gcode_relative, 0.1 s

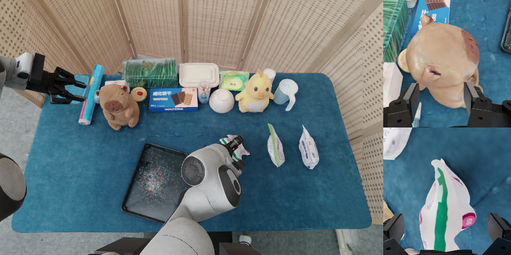R 453 -172 87, 40 -44 -80, -54 59 -60, 85. L 613 394 204, 11 -70 -71, -99 -16 0, 45. Camera 242 -30 869, 35 2 -94, 4 -100 0

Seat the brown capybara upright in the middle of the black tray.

T1 G91 G1 X-6.9 Y8.5 Z15.2 A0.0 B0.0 C0.0 S85.0
T2 G91 G1 X0.0 Y0.0 Z0.0 A0.0 B0.0 C0.0 S45.0
